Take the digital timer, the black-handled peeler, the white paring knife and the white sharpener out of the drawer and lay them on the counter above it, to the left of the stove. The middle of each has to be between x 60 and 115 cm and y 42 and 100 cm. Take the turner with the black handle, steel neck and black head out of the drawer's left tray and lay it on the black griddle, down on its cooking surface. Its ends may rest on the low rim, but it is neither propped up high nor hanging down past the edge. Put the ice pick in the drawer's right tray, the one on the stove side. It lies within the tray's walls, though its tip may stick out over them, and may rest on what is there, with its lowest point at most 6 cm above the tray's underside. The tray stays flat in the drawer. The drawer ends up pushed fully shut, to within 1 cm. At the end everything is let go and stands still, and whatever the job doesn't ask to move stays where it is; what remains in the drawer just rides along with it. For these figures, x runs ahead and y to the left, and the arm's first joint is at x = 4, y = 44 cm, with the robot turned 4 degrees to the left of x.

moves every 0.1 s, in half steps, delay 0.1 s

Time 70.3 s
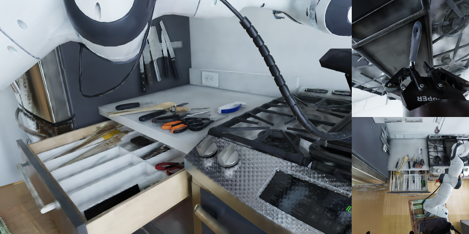C520 R613552381526594524464487592035e477495347

R429468555490504506500
R437492541490504506500
R432504538490506506500
R432506534491506504500
R427506538491506504500
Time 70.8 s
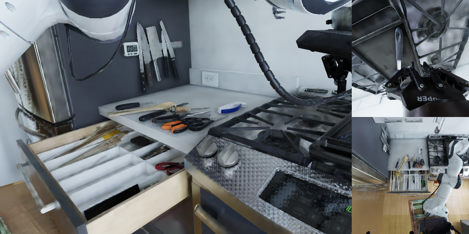C520 R604546393523595523463487592035e471485352

R439502528492506502500
R434500533490506501500
R432500534490506501500
R425502541490506501500
R440500531493506501500
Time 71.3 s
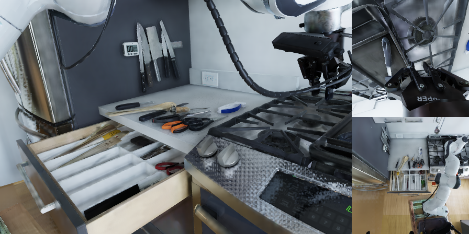C520 R593547402519596520462488592035e464478357

R438500535494506499500
R436500534494506499500
R430500542491506500500
R443498530492506498500
R441498534492506498500
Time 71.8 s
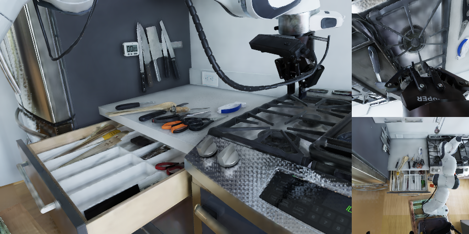C520 R581549413516597518462489592035e458473360

R440500536494506499500
R432500541493506501500
R446498532494504499500
R444498536492504498500
R441498538492504498500
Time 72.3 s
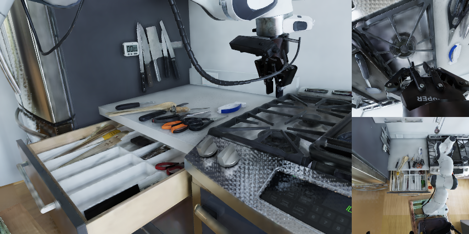C520 R570550423513598515462491592035e452470364

R435500544492506498500
R447498535494506499500
R444498536494504499500
R443498538494504499500
R435498544494504499500
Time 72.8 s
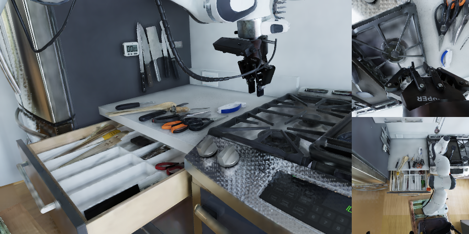C520 R560551433511599513461492592035e448468367

R444496536494504499500
R441496538494504499500
R437498541493504501500
R430498546494504503500
R442498535495504502500
